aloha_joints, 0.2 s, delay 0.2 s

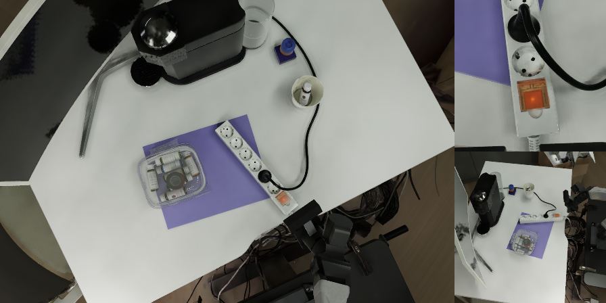R joints -39 79 43 -29 -26 -42, 243 -137 100, 57 10 -81, 16 -99 -2, 0. Camera 442 -9 1303, 5 -3 -100, -42 -91 0
[-0.687, 1.381, 0.754, -0.511, -0.457, -0.738, 0.00]

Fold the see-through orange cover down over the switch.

[-0.687, 1.379, 0.796, -0.523, -0.486, -0.747, 0.00]
